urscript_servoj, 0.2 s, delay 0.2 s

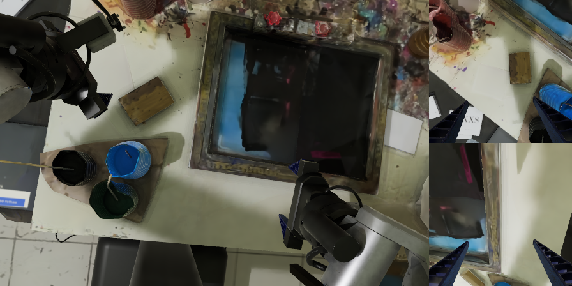R joints -32 -76 49 -140 -50 76 72, 257 -224 123, 20 0 -98, -98 0 -20, 103. L joints -38 45 -15 -106 59 92 100, 428 183 186, 27 -31 -91, -76 -65 0, 101. Camera 292 41 873, 6 -13 -99, 14 -98 14
servoj([-0.5605, -1.3197, 0.8488, -2.4511, -0.8647, 1.3196, 1.2599]) # right
rq_move(2) # right
servoj([-0.6562, 0.7921, -0.2587, -1.8535, 1.0269, 1.6129, 1.7534]) # left
rq_move(6) # left

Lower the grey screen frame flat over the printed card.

halt
